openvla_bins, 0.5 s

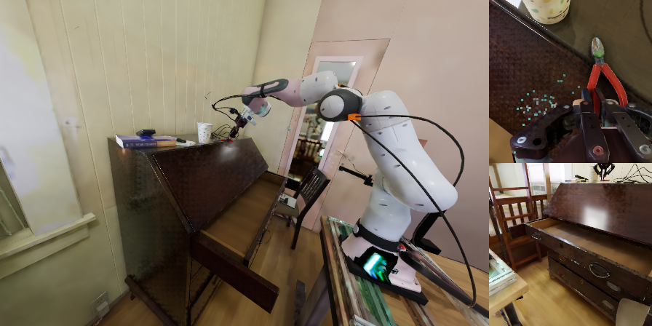R -108 -151 888, -61 77 17, -17 -33 93, 10. Camera 438, 16 -93 -32

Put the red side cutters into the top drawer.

178 154 136 134 94 116 0
